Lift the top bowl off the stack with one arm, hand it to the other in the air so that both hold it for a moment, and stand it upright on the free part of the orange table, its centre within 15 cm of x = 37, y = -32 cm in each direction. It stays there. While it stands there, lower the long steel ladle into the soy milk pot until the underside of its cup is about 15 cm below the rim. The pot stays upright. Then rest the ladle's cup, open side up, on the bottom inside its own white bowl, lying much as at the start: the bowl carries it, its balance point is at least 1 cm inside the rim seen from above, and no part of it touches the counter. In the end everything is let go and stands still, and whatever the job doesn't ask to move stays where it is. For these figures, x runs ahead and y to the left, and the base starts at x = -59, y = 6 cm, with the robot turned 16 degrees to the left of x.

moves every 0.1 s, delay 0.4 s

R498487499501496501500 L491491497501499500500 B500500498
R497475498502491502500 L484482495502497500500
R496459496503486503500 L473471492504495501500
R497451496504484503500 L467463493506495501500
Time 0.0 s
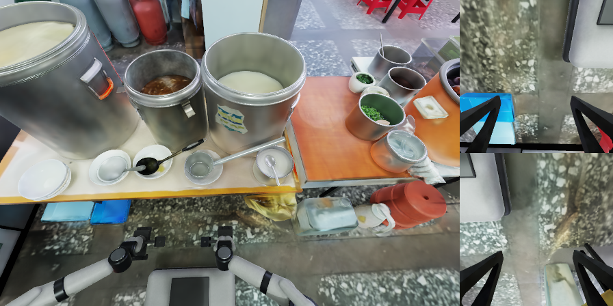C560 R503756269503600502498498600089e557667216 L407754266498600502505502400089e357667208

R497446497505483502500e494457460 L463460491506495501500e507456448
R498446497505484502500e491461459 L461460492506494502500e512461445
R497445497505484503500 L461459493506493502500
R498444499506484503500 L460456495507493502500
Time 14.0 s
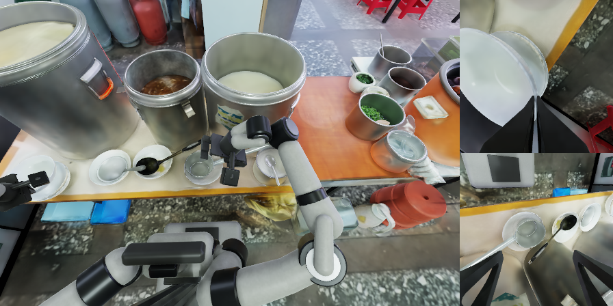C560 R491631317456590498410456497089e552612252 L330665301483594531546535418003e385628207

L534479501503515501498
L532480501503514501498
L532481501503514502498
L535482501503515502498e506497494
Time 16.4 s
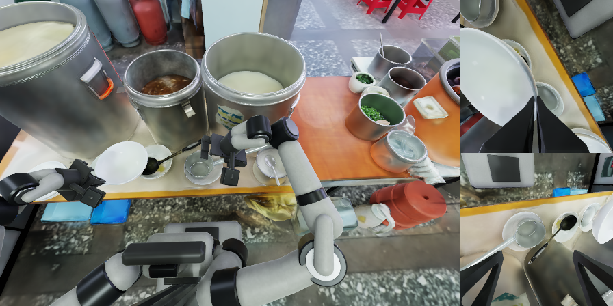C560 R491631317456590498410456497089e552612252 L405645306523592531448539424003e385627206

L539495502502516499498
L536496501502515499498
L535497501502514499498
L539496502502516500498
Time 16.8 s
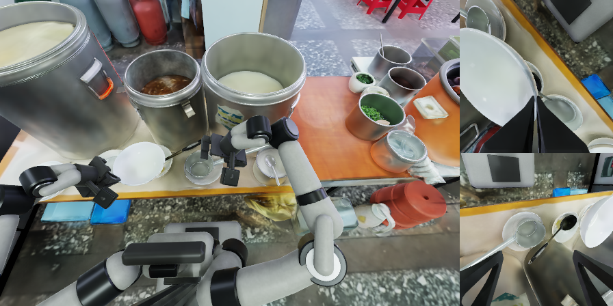C560 R491631317456590498410456497089e552612252 L415646307527592527437538433003e383625211

L537496501502515500498
L533497500502514499498
L530496500502512499498
L528496500502512499498
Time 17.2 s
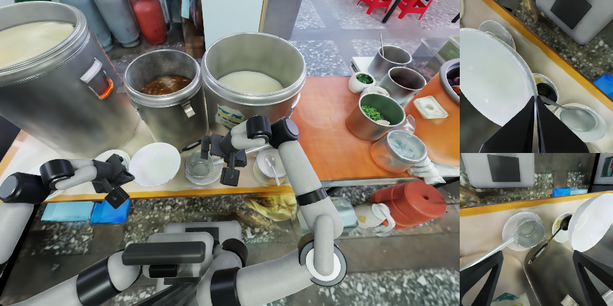C560 R491631317456590498410456497089e552612252 L428645308532592522426539445003e380623218

L524497499501510499498
L517497499501507499498
L515496499502505499498
L513496500502505499498
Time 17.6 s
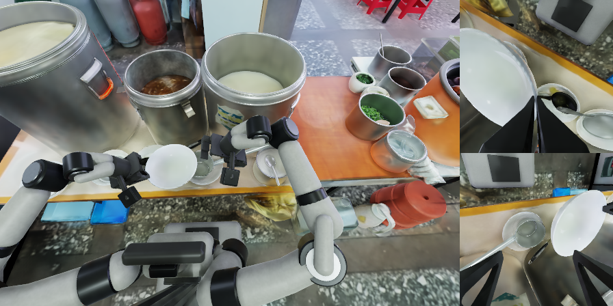C560 R491631317456590498410456497089e552612252 L439645309535592517418539459003e377621228

L513496500502505499498
L511496500501504499498
L509496501502503499498
L509496501502503499498e504496503
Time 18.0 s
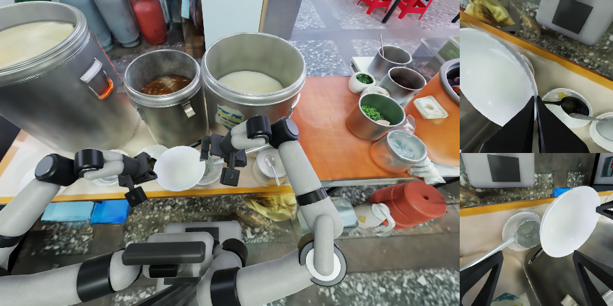C560 R491631317456590498410456497089e552612252 L444645309536592514414539466003e376621234

L509496501502503499498e505496503
L510494499503504500498
L509493498504504500498
L505496499502502499498
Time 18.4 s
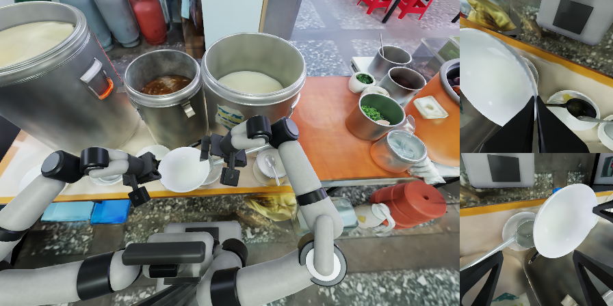C560 R491631317456590498410456497089e552612252 L447645310537592511413539469003e375620237

L503495500
L503495500
L503496500
L503496500
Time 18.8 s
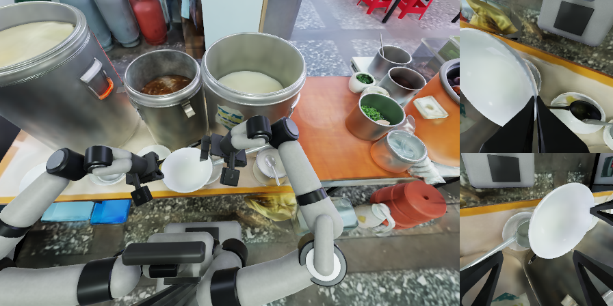C560 R491631317456590498410456497089e552612252 L449645310538592510413539471003e376620238

L502497499
L502497499
L501498500
hold
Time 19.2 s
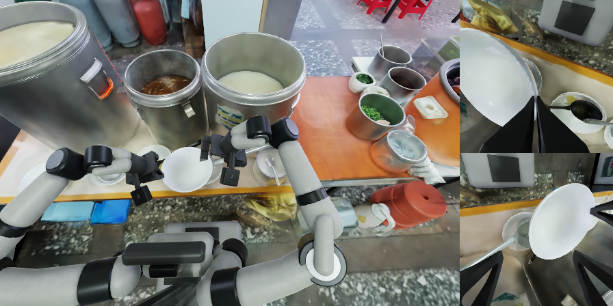C560 R491631317456590498410456497089e552612252 L450645310539592511413540472003e376620238

hold
hold
R500511502498500499460
R500521503497499498460
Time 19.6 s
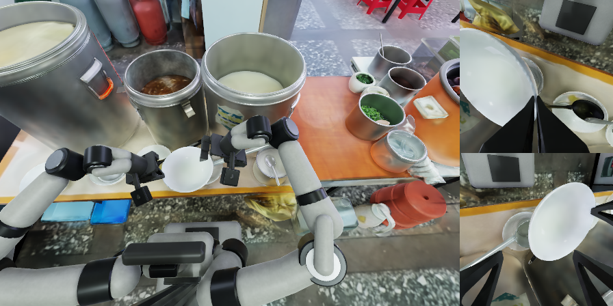C560 R491631317456590498410456497089e552612253 L450644310539591511413540472003e376619238

R499518502498499498473
R496514501499499499472
R494513501499499500481
R495514500499499499490
R496509500
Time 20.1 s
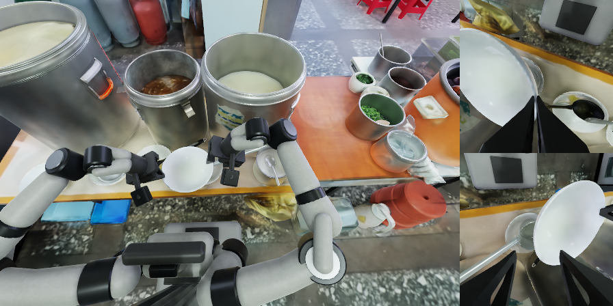C560 R492636318458591496409458498050e552613253 L450644310539591511413540472003e376619238

R496506500500500500493
R495506500500500501492
R496506499500499500495
R496505499
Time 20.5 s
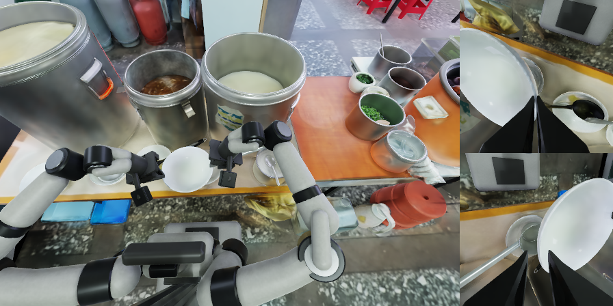C560 R491642318459591495409459498026e552613254 L450644310539591511413540472003e376619238

R496504499
R496505499
R496505500
R497503500499500501482
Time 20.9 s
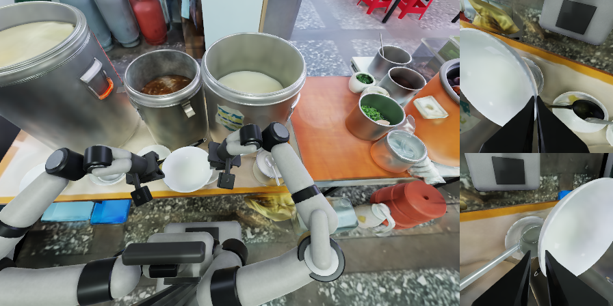C560 R490644318459591495409459497018e552613254 L450644310539591511413540472003e376619238

R498500500499500501482e495496499
R500500500500501500494e496496499
hold
R499498500
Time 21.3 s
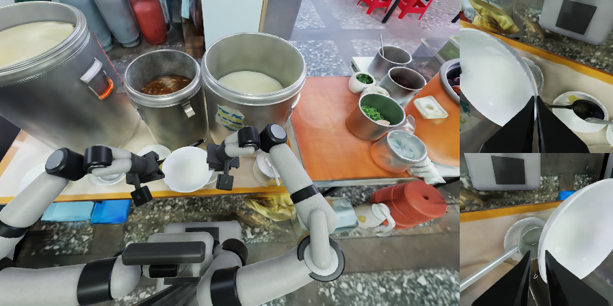C560 R489646317459591495409459497012e552613254 L450644310539591511413541473003e376619238

R500498501
hold
hold
hold
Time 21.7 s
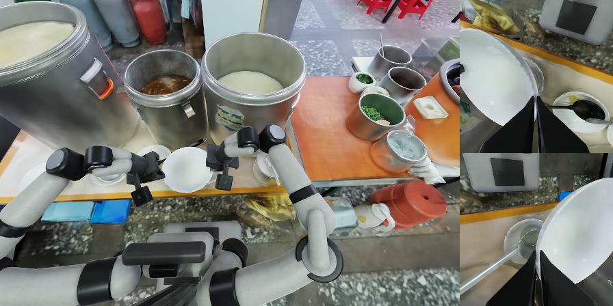C560 R488646317459591494409459498005e551612254 L450644310539591511413541473003e376619239

hold
L500499500500500500525
L500499500500500500525
L500499500500500500519
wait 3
